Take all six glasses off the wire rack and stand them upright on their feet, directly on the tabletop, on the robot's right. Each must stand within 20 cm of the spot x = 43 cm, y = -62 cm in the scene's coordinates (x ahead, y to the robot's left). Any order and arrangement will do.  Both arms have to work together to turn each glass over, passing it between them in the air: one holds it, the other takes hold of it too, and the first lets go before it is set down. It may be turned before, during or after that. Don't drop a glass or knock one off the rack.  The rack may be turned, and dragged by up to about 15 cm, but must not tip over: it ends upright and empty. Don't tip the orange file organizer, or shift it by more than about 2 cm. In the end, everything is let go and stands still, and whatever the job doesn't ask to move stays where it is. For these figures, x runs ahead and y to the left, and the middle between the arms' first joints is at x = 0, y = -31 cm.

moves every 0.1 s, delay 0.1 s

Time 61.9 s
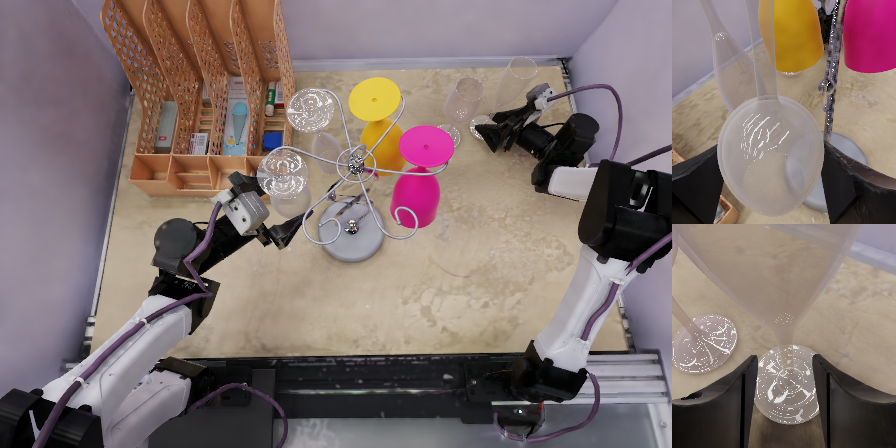C572 R586692378436515575577505564045 L482647313580500559559513420069

R501481504506500498500 L500500500500500500460
R501481504506500498500 L500500500500500500460
R501481504506500498500
R502478503506500498500 L499496500500500501490
R502475502506500498500 L498492499501500503490
R505472498505500498500 L497488499501500504490
R508472495504500498500 L496484500501500505490
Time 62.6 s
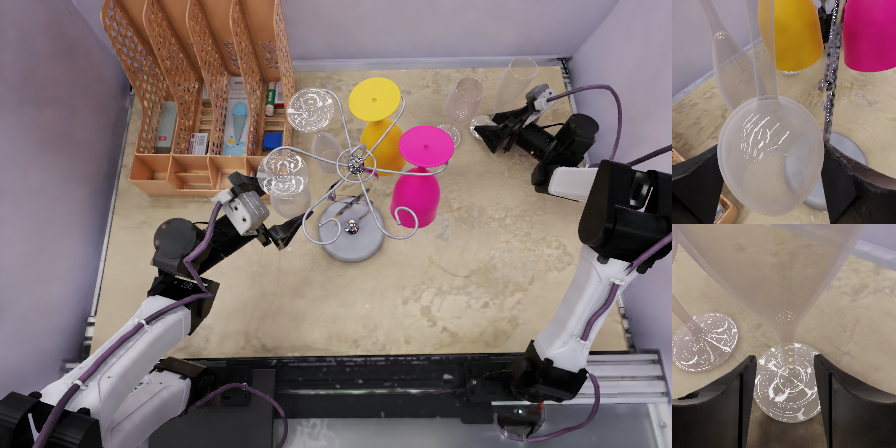C572 R586690378436515576577504564046 L481647312580501559559513420069

R514475487502500498500 L496482501502500505490
R519478480500500497500 L496484501503500504490
R519478470502498496500 L492488503503499502490
R518475463506497495500 L488491507503497501490
R508472462510495495500 L482490511504494500490
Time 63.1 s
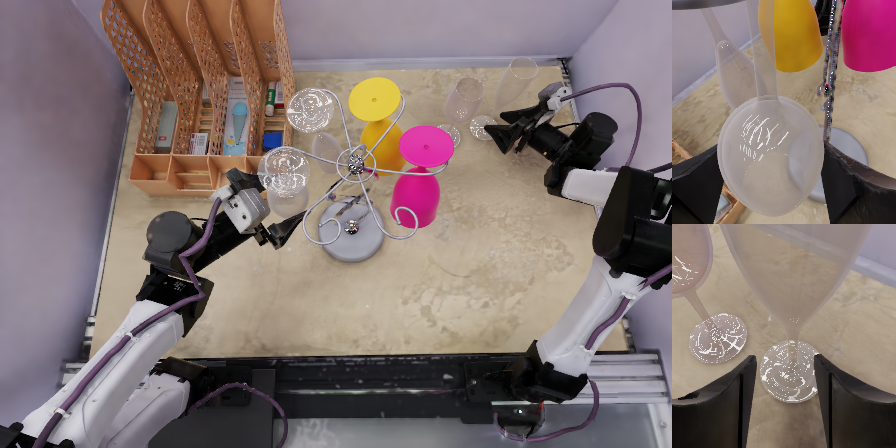C572 R589683372437515576577500563046 L480644312580505560558516420069

R499470464514493494500 L478488513504493500490
R492466470518491493500 L481487516504494500490
R489463473519491492500 L485487518503495500490
R488459477520491491500 L496487517503498500490
R487456479520491490500 L502489518502500500490
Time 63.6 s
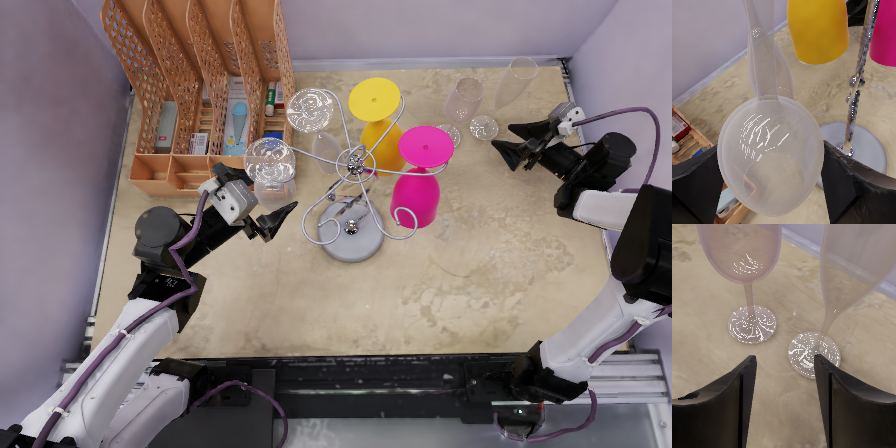C572 R587675359433510574573489568046 L475644316576506565563516424069

R484455482520491490500 L511492514501503500490
R481457484518491490500 L520494509501505500490
R479459485517491490500 L528495501501508500490
R475461486515490490500 L533495495501510500490
R473463486514490490500 L528494488502509500490
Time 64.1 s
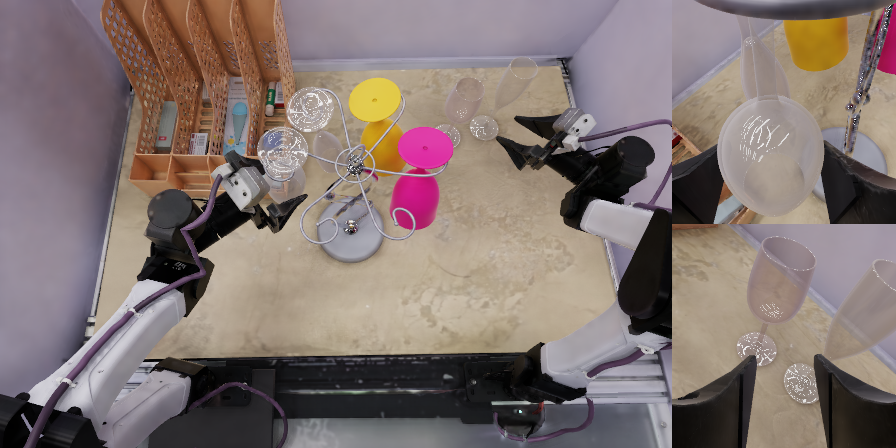C572 R582658353428503569565466568046 L480645319579508560559515421069

R473466486512490490500 L522493483503508500490
R474470485510491491500 L511493478504506500490
R475472486509491491500 L503494474505504500490
R483484489505494494500 L498495479504502500490
R485487491504494495500 L492497482504500500490
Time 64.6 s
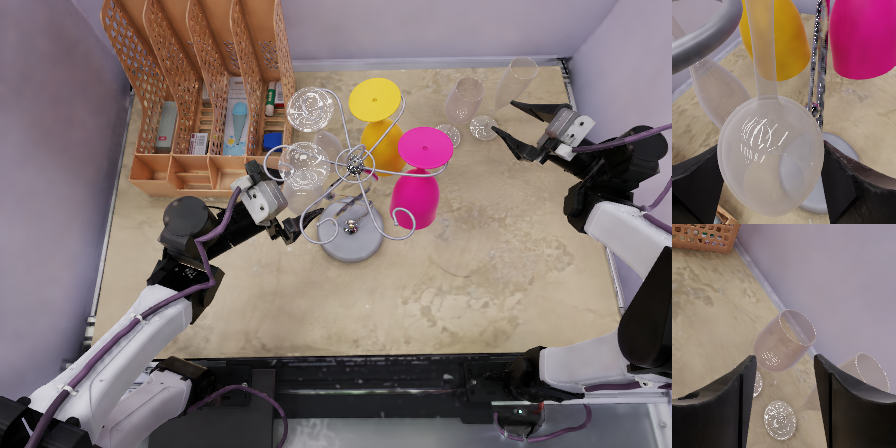C572 R572642348421500562552445566046 L487644312584508554552516416069

R487488492503495495500 L489499486503498500490
R486487493503495495500 L486502486503497500490
R488487494503495496500 L488501490503498500490
R491486496504496497500 L486498495502498499490
R494489498503496498500 L484499499
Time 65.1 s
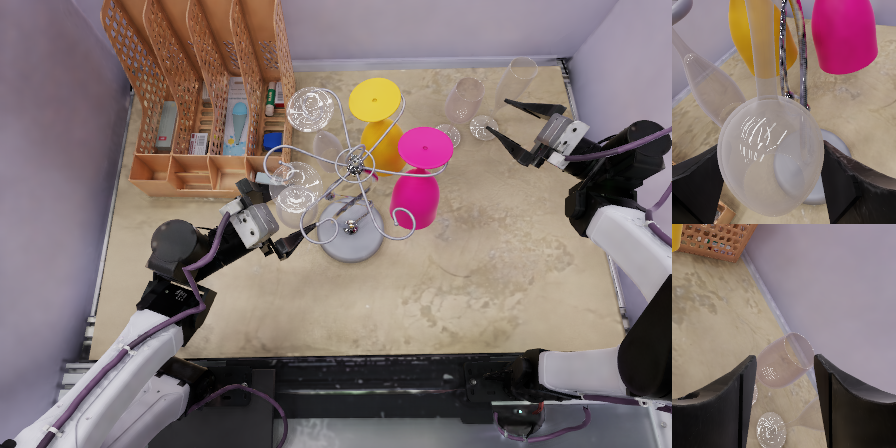C572 R567638345419501558545438564046 L485642306584505554552519417069

R494489498502497498500 L484501499
R493488498502497498500 L486500497
R493486498503497498500 L489500495
R494486499503497498500 L489501495
R495488499503497499500 L489501495
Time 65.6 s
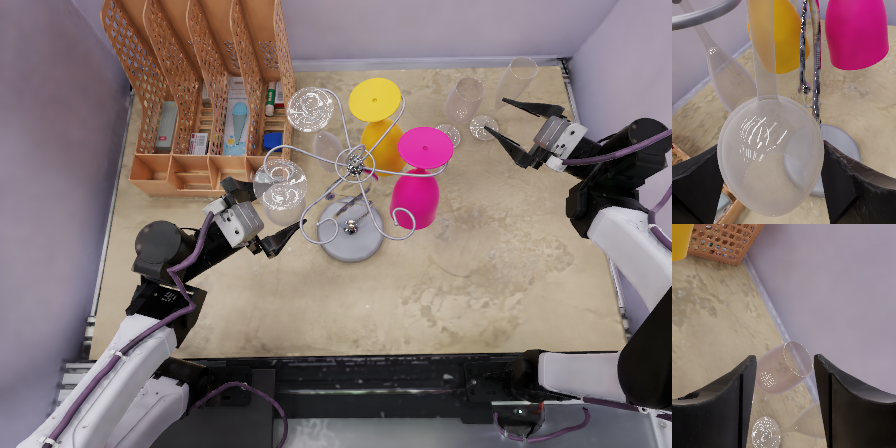C572 R565635344417501556542435563046 L479641307583504556554519418069

R496490500502497499500 L491502495
R497491500501497500500 L494503496
R497492500 L497504496
R498492500 L498504496
R498492501 L497504497
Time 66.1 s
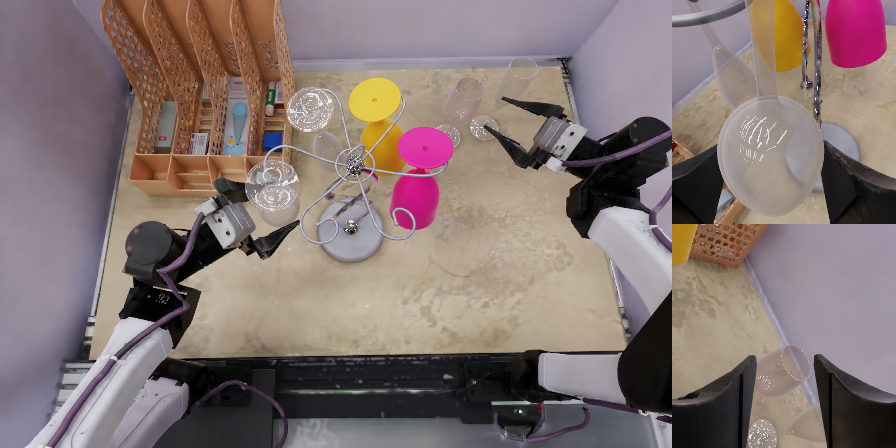C572 R565634343417501555541433563046 L478641306583504555554520418069

R498492501 L497504497
R498493501 L497503498
R499497500 L499501499
hold
hold
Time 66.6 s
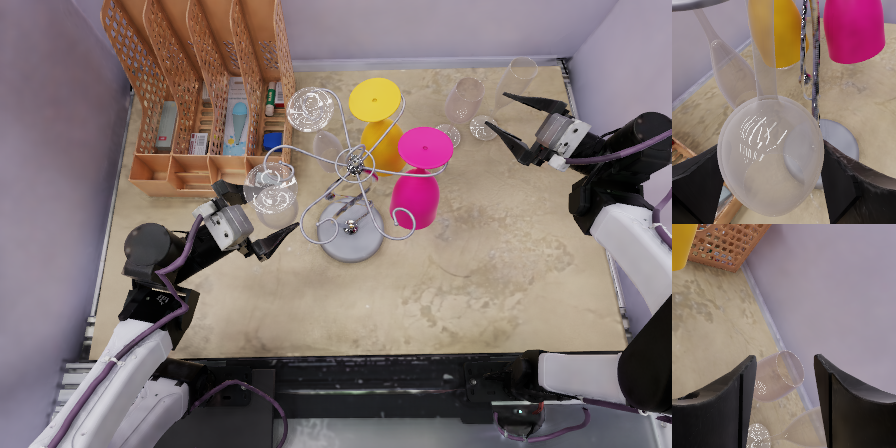C572 R564632344416501554539432562046 L477642306583504555554519418069

hold
hold
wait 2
R495493498502499498500 L491497498
R490487495505498497500 L482494496499500499490
R485479492508496495500 L475485488495501496490
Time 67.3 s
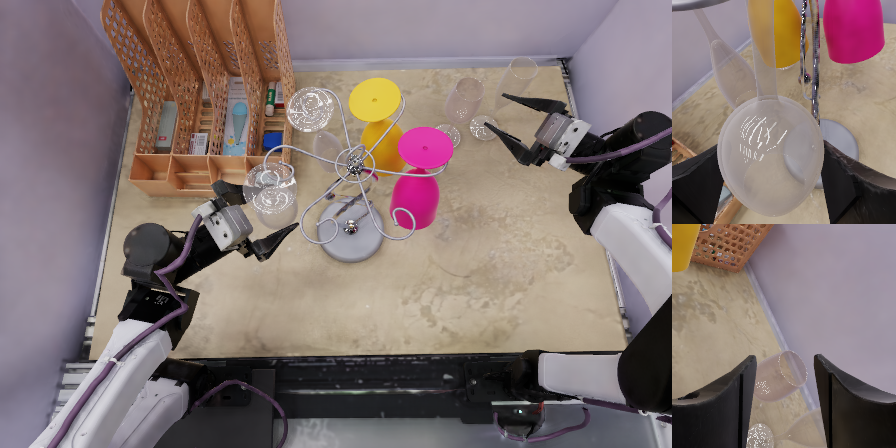C572 R563632343415501553539433563046 L476641306583504556554519418069

R483474490511495494500 L475478480490503493490
R483473491512495493500 L485471473483507489490
R483476491511495493500 L493464470478510486490
R483478491511495493500 L500459473475511485490
R483479490511495494500 L502460475473511485490
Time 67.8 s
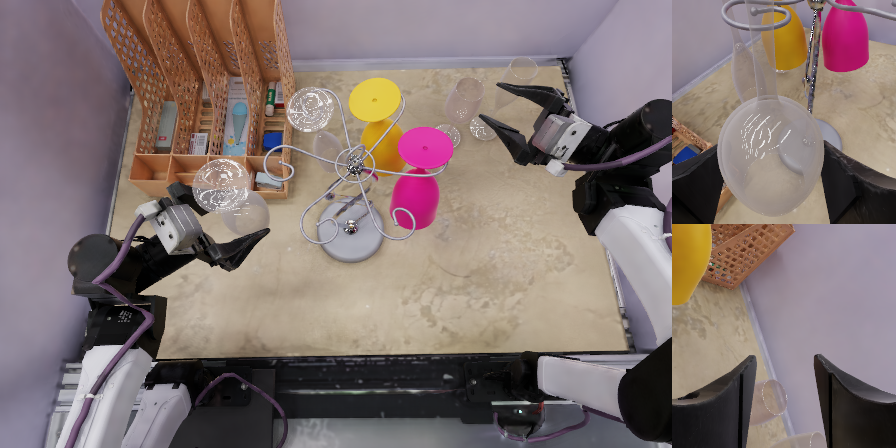C572 R556621340412500548531423557046 L466632300584502555555506416069

R483479490511495494500 L504462479471511485490
R483479490511495494500 L505463483470511485490
R482478491511495494500 L507463488469511486490
R483478491511495494500 L509463492469510486490
R482480490511495494500 L512463495469509487490
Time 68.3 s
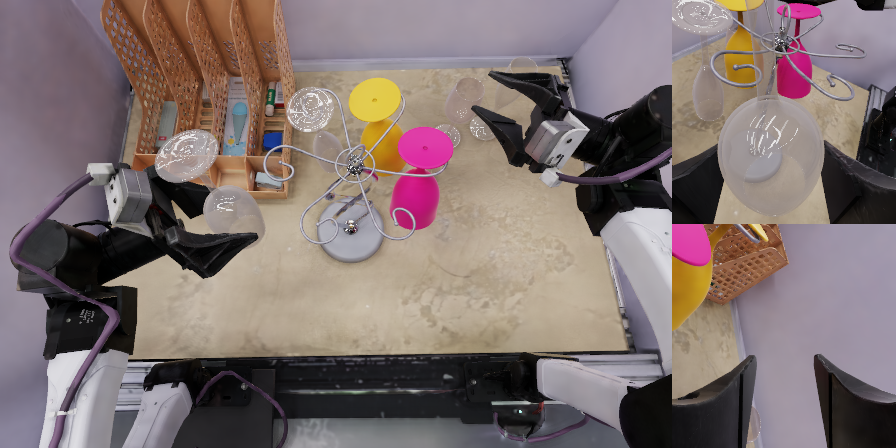C572 R549611336409500541522415547046 L467616294590500544543475413069

R482481490511495494500 L514465497469509488490
R482482489511495494500 L519465498469509489490
R481482489511495495500 L523465498469510489490
R481483489512495495500 L527468500469510490490
R480483488512495495500 L528470502469509491490
